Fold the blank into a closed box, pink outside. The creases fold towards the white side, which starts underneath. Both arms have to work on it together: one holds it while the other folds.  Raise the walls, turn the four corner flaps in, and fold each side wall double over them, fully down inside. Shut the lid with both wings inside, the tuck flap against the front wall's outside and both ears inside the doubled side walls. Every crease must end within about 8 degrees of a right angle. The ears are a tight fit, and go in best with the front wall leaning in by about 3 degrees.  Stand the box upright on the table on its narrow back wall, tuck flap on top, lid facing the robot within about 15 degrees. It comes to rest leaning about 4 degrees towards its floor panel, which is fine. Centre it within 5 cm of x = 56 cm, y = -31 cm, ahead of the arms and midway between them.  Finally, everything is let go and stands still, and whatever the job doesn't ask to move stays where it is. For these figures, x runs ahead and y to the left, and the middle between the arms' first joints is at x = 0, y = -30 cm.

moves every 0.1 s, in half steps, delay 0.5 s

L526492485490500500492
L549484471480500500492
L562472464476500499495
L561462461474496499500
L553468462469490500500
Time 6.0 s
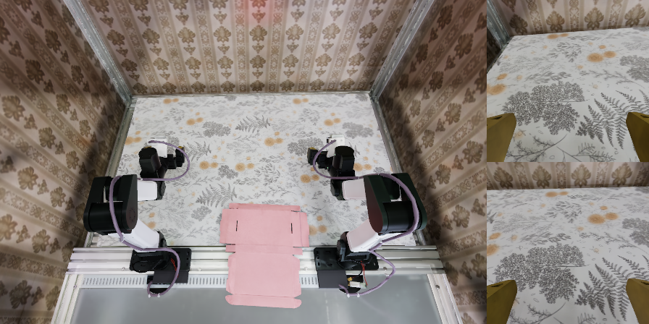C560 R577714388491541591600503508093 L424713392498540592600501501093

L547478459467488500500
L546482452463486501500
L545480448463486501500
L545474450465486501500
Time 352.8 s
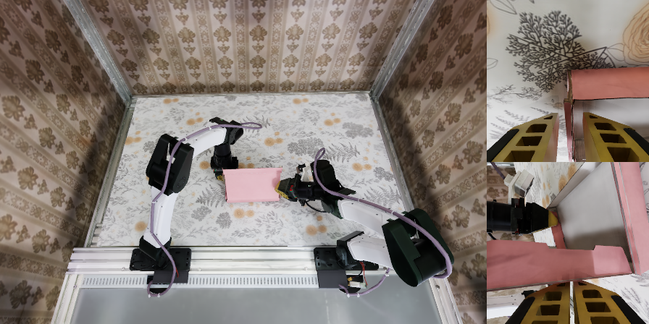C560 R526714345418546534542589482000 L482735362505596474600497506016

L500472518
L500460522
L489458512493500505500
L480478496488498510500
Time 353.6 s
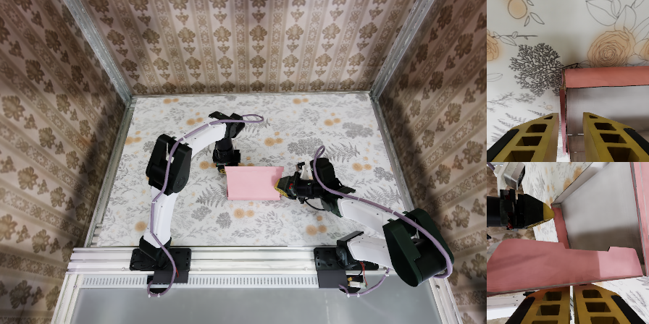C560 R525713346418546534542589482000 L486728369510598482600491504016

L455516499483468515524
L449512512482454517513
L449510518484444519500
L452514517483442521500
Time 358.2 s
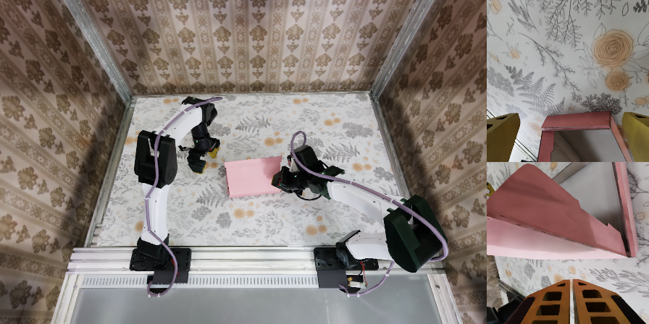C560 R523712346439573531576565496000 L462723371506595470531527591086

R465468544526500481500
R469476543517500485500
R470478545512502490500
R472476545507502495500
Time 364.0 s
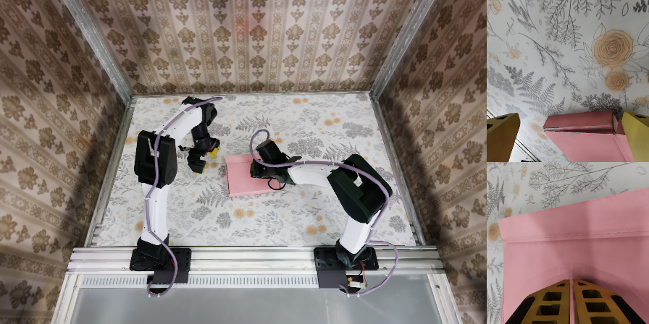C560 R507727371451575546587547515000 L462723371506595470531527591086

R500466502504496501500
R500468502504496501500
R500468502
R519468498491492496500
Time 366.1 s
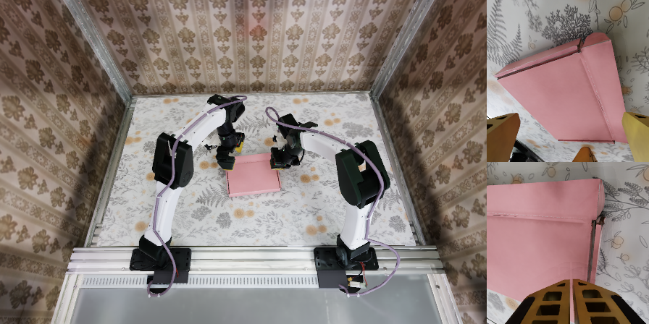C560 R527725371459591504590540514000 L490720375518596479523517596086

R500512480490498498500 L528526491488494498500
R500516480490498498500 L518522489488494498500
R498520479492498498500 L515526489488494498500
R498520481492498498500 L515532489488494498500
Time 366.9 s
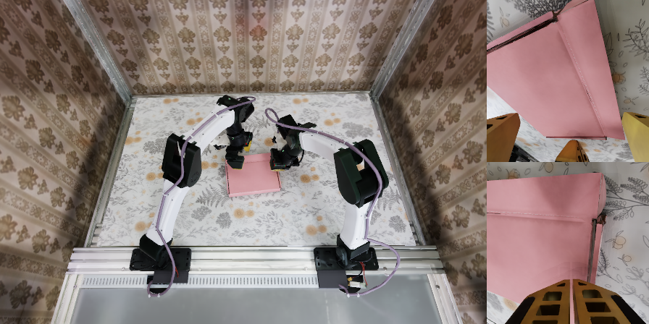C560 R527727370459591502591540514000 L496722377519596480522516596086

R498506481492498498500 L516528491491494496500
R500504482492498498500 L516528491491494496500
R501504484492498498500 L516528491489494496500
R501504486494498499500 L518524493491494496500
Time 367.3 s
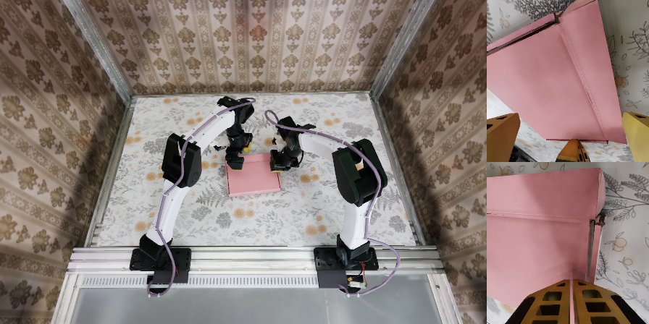C560 R527728370459591502591540514000 L496724376519596479522517596086

R500502488 L516522493490496498500
R502502490 L511520496494498499500
R502502490 L509512498
R502502490 L505498503
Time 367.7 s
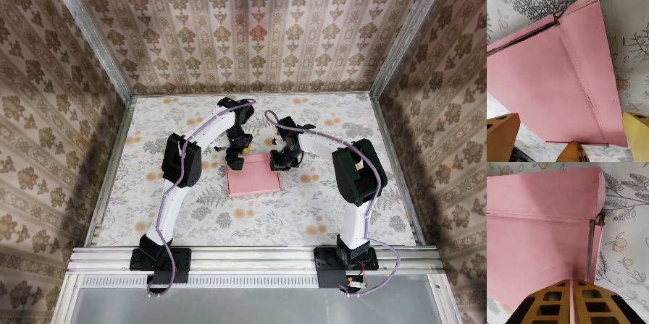C560 R527728370459591502591540514000 L496725376519596478521517596086

R502502492 L502494502
R502502492 L500496502
R501502494 L500496502
R501502494 L500496502
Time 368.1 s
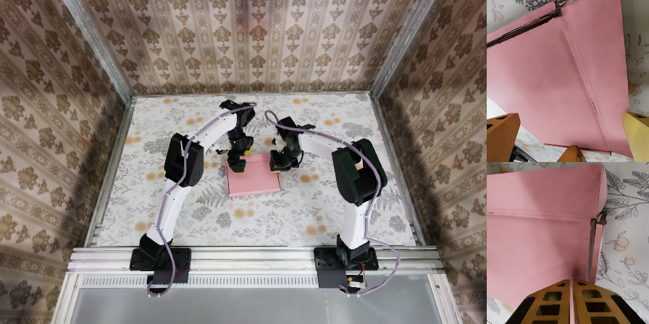C560 R526728370459591501590541514000 L498728375520595475520521596086

R501502494 L500496502
R501502494 L500496502
R501502494 L500496502
R501502494 L500496502
R501502494 L500496502
R501502494 L500496502
R501502494 L500496502
R503502495
R503502496
R503502496
R503502496 L492498498
R503502496 L486498499
R501502496 L480498498
R503502496 L476498495
R501502496 L478496496
R503502496 L482488500
R503500496 L485482503
R501500496 L487486502
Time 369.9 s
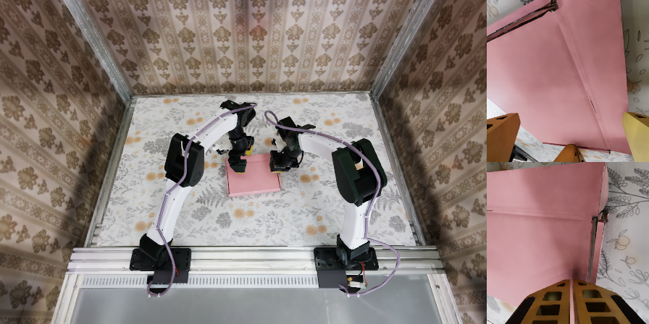C560 R526728369459591501590541514000 L498728375521595475519521596086

R501500496 L487490502
R503502496 L488494500
R503500496 L488496500
R501500496 L487494502
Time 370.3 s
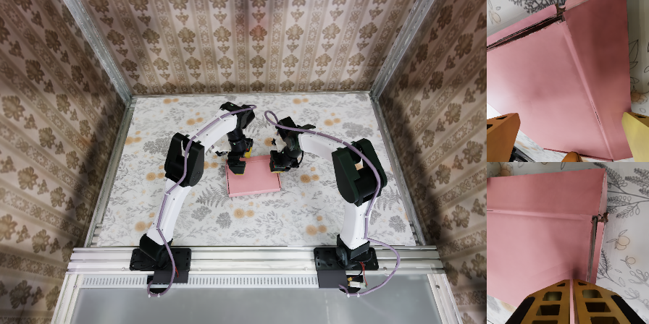C560 R526728369459591501590541514000 L497730374520594473519523595086

R501502496 L489488502
L489484502
L487484502
R503500496 L487484502
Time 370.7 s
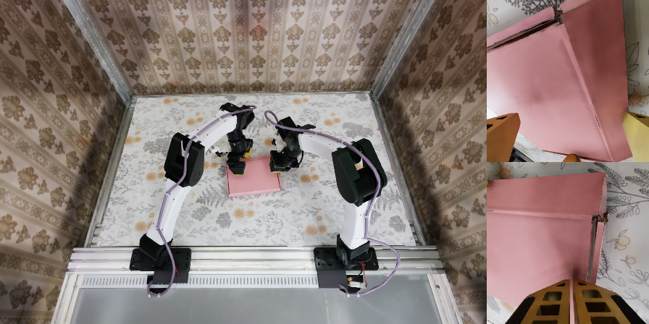C560 R526728369459591501590541514000 L497731374520594473519523595086

L487484502
L489486502
R501502496 L493490503
L496496501
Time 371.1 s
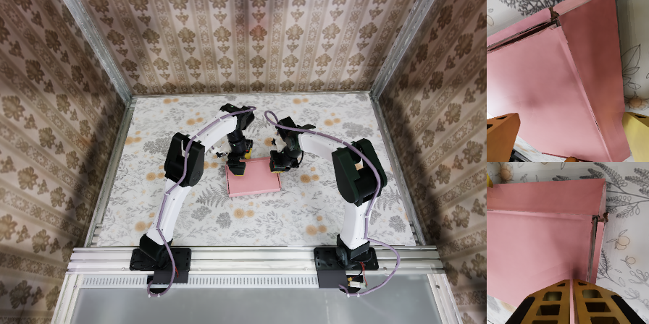C560 R526728369459591501590541514000 L497732374520594474519523596086

hold
L498504498
R503500496 L498504500
hold
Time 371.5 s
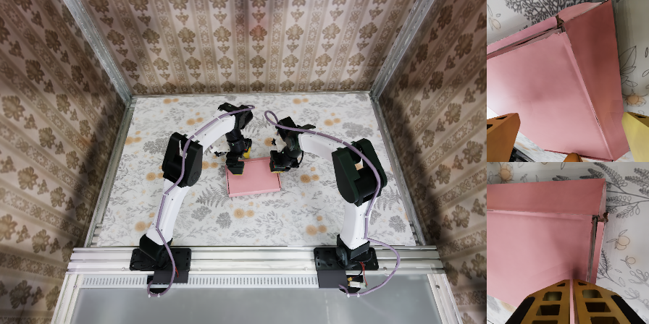C560 R526728369459591501590541514000 L496730374521594475520521596086

R503500496
hold
L500504500
R501502496 L500506498
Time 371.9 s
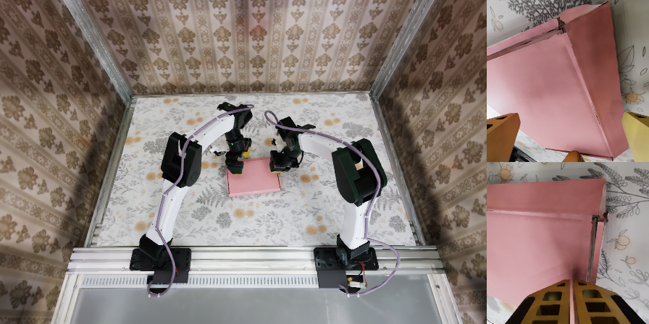C560 R526728369459591501590541514000 L496730374521594475520521596086

L501510496
L503510496
L503506496
L505504497
L503504495
L505502495
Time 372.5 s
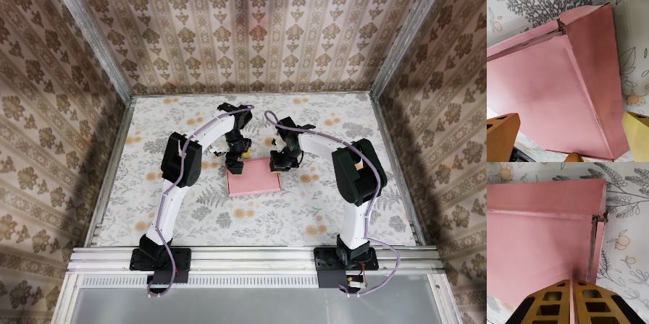C560 R526728369459591501590541514000 L496731374521594474520521596086

L505500495
L505498497
L505498497
L505498497
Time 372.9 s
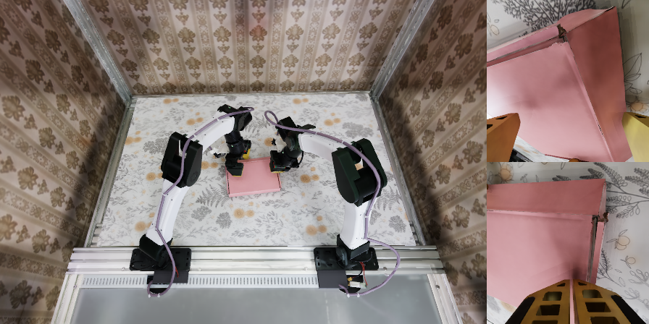C560 R526728369459591501590541514000 L495732373521594474520522596086

L505498495
R503500496 L503498496
R503500496
hold
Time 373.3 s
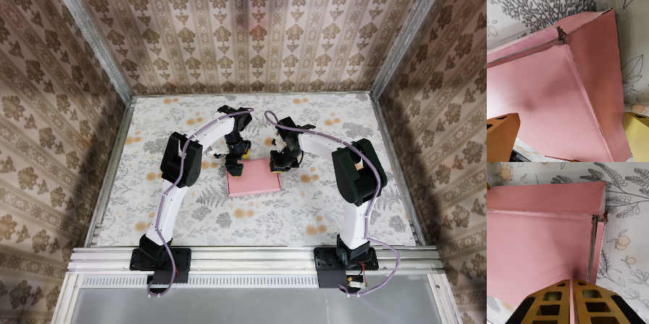C560 R526728369459591501590541514000 L495733373521594475520521596086

hold
hold
R501502496
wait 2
R503504496 L501496504491498496506
R503508496 L498492510483498492506
R501508496 L497488516477496491500
R501508496 L492502509465496491500
R502508498 L484538491462500496500
R502508498 L482560476465502499500
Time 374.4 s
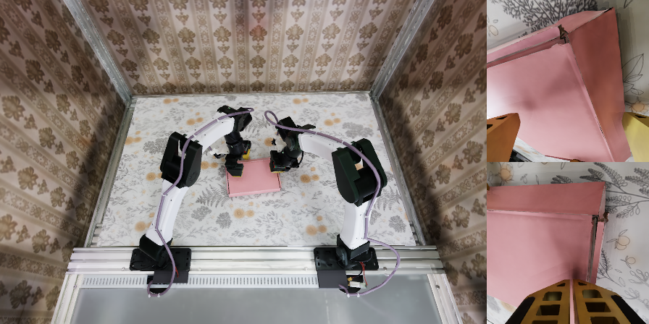C560 R526728369459591501590541514000 L496732373521594475520521596088

R502508498 L488552469471504500500
R500508498 L493540472478504500500
R502508498 L495538476480504500500
R502508498 L493538476480502500500
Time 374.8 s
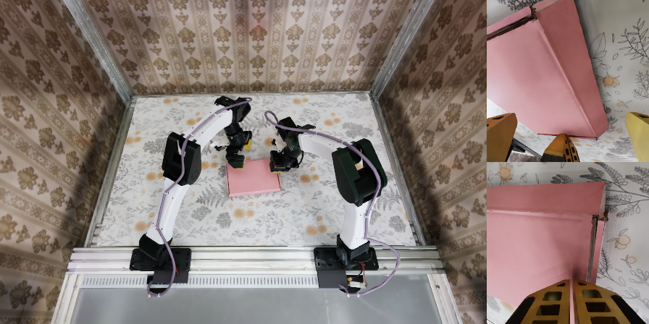C560 R526728369459591501590541514000 L497727380528593475518520596091

R502508498 L493538472480502500500
R502508498 L495538466480502500500
R500508498 L494534468484502501500
R502508498 L497528473488502500500
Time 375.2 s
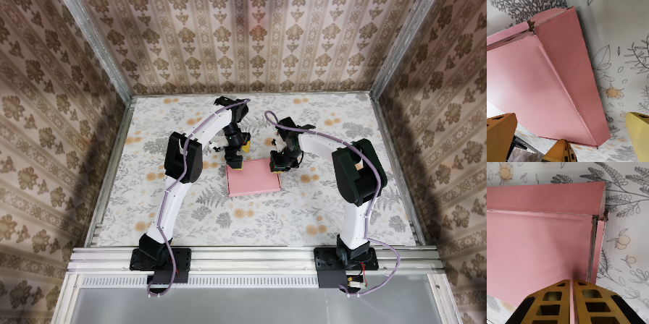C560 R526728369459591501590541514000 L496728379528592472519524595091

R502508498 L504514482492502498500
R502508498 L507502493
R502508498 L509496498
R502508498 L509494496
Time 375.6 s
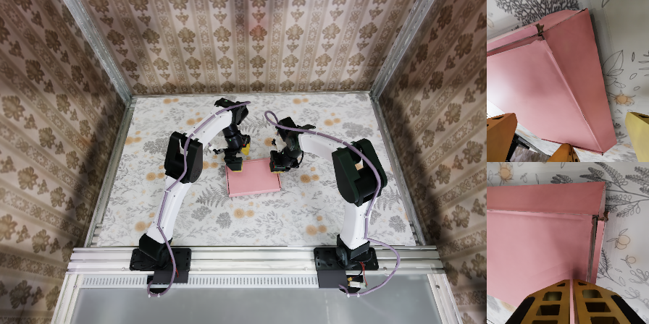C560 R526728369459591501590541514000 L495731375526590466519530594091

R500508498 L509490498
R502508498 L509488498
R502508498 L508484500
R502508498 L508480500
